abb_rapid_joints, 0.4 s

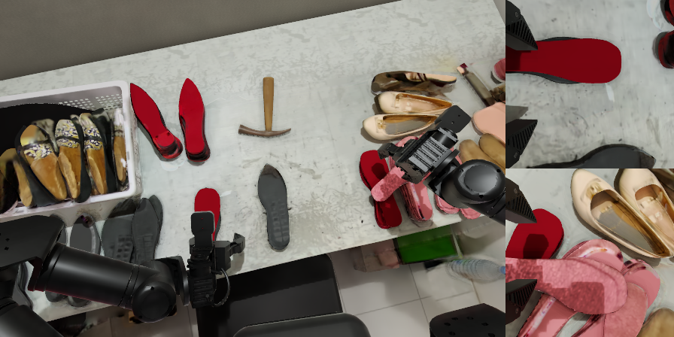R joints -28 -87 46 -127 -153 -10 -73, 363 -394 119, 13 -14 -98, -80 -60 -2, 71. L joints 80 134 33 -152 123 -25 69, 244 111 70, 28 -4 -96, -12 -99 0, 85. Camera 218 22 958, 23 -4 -97, -15 -99 0
T_ROB_R: MoveAbsJ [-27.7,-87.0,46.2,-126.9,-152.6,-10.1,-72.9], vmax, fine, tool0;
T_ROB_R: g_MoveTo 70.6;
T_ROB_L: MoveAbsJ [79.8,133.9,32.7,-151.9,122.9,-25.2,69.3], vmax, fine, tool0;
T_ROB_L: g_MoveTo 84.6;

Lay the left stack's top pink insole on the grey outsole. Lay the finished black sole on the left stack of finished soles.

T_ROB_R: MoveAbsJ [-26.2,-89.9,47.4,-128.7,-156.0,-14.2,-71.2], vmax, fine, tool0;
T_ROB_R: g_MoveTo 71.7;
T_ROB_L: MoveAbsJ [76.4,128.5,27.0,-153.3,118.9,-22.1,67.6], vmax, fine, tool0;
